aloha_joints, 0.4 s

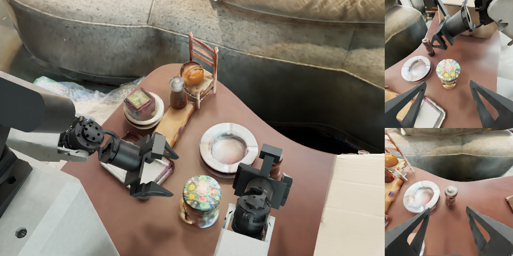R joints 16 -7 4 116 -8 -45 -4, 516 -202 141, 81 7 -59, 7 -100 -1, 76. L joints 40 55 -79 -122 46 26 5, 395 -17 199, 24 -77 -60, -96 -29 -1, 90. Camera 21 -259 1095, 48 24 -85, 42 -91 -2
[0.698, 0.964, -1.376, -2.134, 0.805, 0.454, 0.084, 1.00, 0.282, -0.128, 0.076, 2.026, -0.145, -0.790, -0.065, 0.85]

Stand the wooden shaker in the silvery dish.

[0.698, 0.964, -1.376, -2.134, 0.805, 0.454, 0.084, 1.00, 0.269, -0.130, 0.078, 2.002, -0.143, -0.780, -0.072, 0.85]
